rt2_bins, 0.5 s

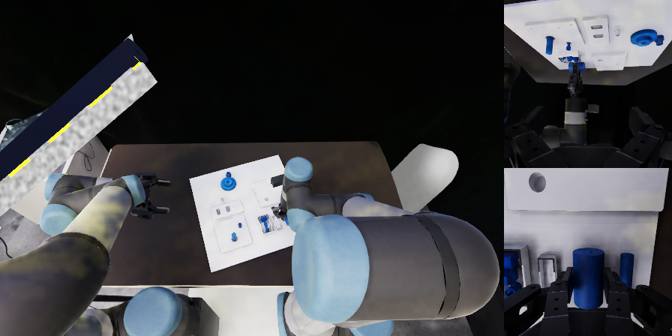R 337 -107 36, 0 0 -100, 33 -94 0, 30. L 320 281 201, 14 -90 -42, 99 16 0, 85. Camera -87 9 934, 57 2 -82, 1 -100 -1

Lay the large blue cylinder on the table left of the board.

0 128 128 152 128 128 128 255 128 128 128 128 128 128 1
